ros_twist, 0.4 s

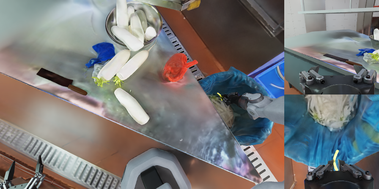R 289 -640 -141, 42 -12 -90, -14 97 -19, 13. L 420 330 197, 93 -26 -27, -27 -96 1, 90. Camera 282 -60 770, 27 -14 -95, -47 -88 0

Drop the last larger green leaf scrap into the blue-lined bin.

right_twist: {linear: {x: -0.041, y: -0.065, z: -0.128}, angular: {x: 0.01, y: -0.09, z: -0.09}}
right_gripper: {position: 0.000}
left_twist: {linear: {x: 0.000, y: 0.000, z: 0.000}, angular: {x: 0.00, y: 0.00, z: 0.00}}
left_gripper: {position: 0.090}
